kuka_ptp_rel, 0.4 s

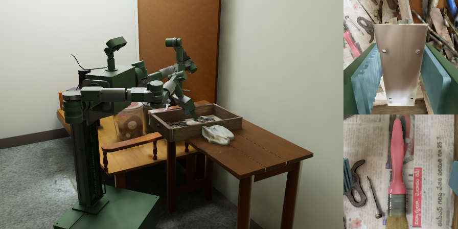R joints 0 112 9 -71 67 76 44, 404 215 101, 32 39 -87, 76 -65 -1, 86. L joints -16 38 -35 -126 -127 111 65, 275 371 225, 6 -15 -99, -47 87 -16, 32. Camera 944 -1614 804, -32 88 -34, 94 34 0

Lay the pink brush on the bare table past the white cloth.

R: PTP_REL {A1 -1.35, A2 0.85, A3 -1.19, A4 0.79, A5 -1.29, A6 -0.90, A7 0.58}
R: GRIP(39.2)
L: GRIP(0.0)
